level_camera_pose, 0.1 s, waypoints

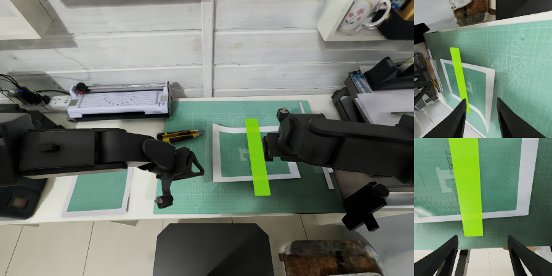R 203 499 211, 1 100 1, 100 -1 -3, 63. L -35 494 165, 64 77 -3, -76 64 5, 39. Base. Camera 614, 0 87 49, 100 1 0
R551625303501600501600499497063 L491623291564577497424564505039 B500500500

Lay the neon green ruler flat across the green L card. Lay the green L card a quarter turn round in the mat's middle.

R553621293500600498600500500064 L491624291564577497423564505040
